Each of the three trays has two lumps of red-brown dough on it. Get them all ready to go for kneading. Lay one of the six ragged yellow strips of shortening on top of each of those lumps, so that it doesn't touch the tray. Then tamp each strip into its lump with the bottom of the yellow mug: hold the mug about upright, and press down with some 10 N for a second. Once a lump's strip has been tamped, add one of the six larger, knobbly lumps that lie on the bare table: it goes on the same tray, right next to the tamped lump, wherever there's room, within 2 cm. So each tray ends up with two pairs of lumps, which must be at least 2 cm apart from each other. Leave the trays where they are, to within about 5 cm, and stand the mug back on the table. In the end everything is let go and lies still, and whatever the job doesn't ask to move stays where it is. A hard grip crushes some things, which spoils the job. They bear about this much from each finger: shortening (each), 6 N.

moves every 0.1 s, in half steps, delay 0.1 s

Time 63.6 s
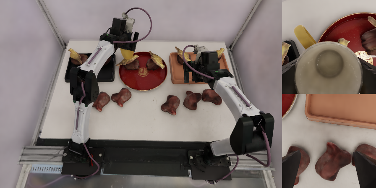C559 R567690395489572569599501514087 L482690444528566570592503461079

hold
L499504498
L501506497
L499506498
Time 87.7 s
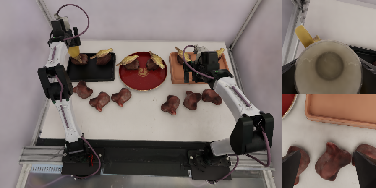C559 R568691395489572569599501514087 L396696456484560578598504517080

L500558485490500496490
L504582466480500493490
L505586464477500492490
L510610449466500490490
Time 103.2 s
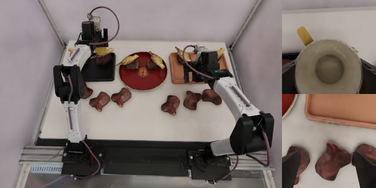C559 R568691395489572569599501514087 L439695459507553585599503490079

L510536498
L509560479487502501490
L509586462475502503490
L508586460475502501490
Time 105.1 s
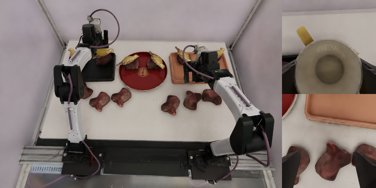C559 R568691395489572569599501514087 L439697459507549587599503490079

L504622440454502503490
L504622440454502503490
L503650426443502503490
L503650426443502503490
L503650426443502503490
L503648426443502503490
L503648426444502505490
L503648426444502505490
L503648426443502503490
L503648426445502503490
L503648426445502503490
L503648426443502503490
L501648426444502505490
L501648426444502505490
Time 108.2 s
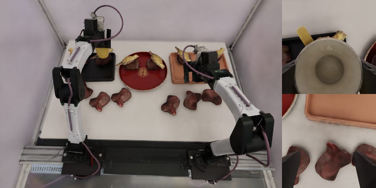C559 R568691395489572569599501514087 L445690449509562578599503486079

L527378461531502496490
L524390462528500495490
L539384458533502496490
L546376460536504492490
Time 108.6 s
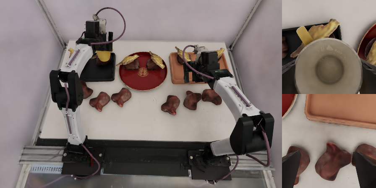C559 R568691395489572569599501514087 L448689442509564576599504484079

L548384448536502492490
L539384463536502492490
L540386467538500491490
L541392468538500491490
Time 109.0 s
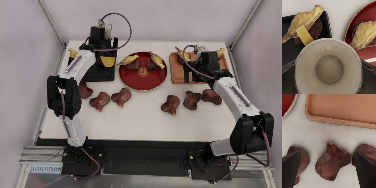C559 R568691395489572569599501514087 L456688430513565575598505480079

L545402456535500490490
L539404467533500491490
L541404468534500488490
L541406468536498488490
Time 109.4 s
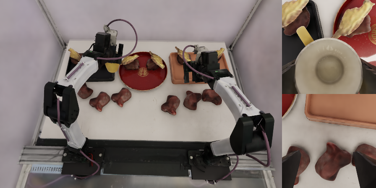C559 R568691395489572569599501514087 L462688420514565575597506477079

L545416456533498487490
L539414469532498487490
L543414472533498485490
L541418473533496485490
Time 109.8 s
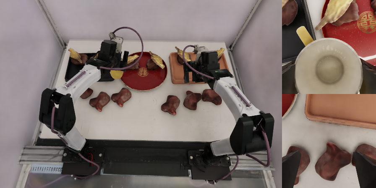C559 R568691395489572569599501514087 L470689409517564575596506473079

L546430458531498486490
L541426468529498486490
L542426470530498484490
L541428473530496484490
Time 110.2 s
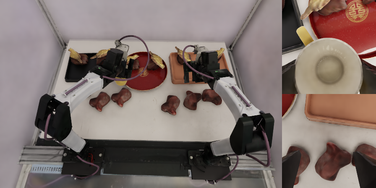C559 R568691395489572569599501514087 L476691400519563575595507470079

L545438461528496484490
L542434470527496483490
L543436472527496481490
L541438473527494481490
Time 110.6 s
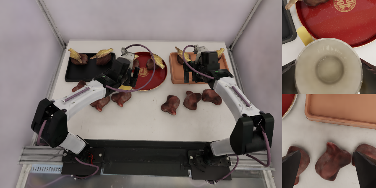C559 R568691395489572569599501514087 L482693390521563575594509466079

L546444464527494481490
L545442471524494480490
L545446473523494478490
L543448474523492478490
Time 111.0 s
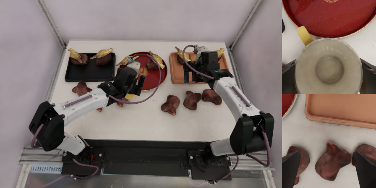C559 R568691395489572569599501514087 L488696381523562575592510463079

L548456464524492480490
L545450471523494478490
L543452474523492476490
L542456475522490474490
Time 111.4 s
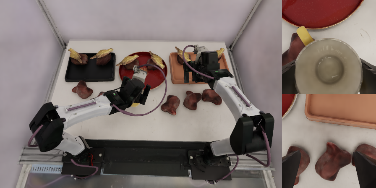C559 R568691395489572569599501514087 L495700371525562575591511460079

L549462465521490477490
L545458473518492475490
L544462480518492475490
L536470492516488476490
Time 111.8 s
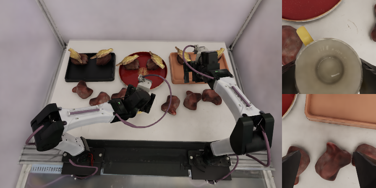C559 R568691395489572569599501514087 L501702362528560575590511457079

L531478492515488479490
L533480491514490481490
L533478496514492481490
L526470507513490480490
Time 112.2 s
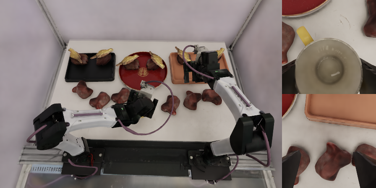C559 R568691395489572569599501514087 L503705357529558576590511457079

L522468513513490480490
L521468515513490480490
L520472513512490482490
L522474511512492482490
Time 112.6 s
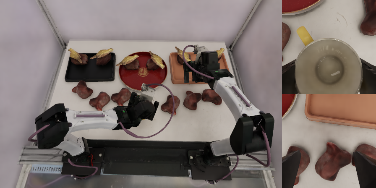C559 R568691395489572569599501514087 L505707356530558576590510457079

L522474511512492482490
L520472512512492482490
L519468516512490482490
L520462518512490482490
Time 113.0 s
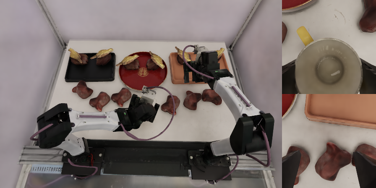C559 R568691395489572569599501514087 L505710354530558576590510457079

L518460519512490482490
L516458519512490482490
L516458519512490482490
L516458519510490483490
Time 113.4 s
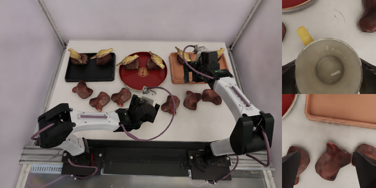C559 R568691395489572569599501514087 L506710354530557576590510457079

L516462517510492483490
L514466514507494486490
L513472510504498490490
L509478505503500492490
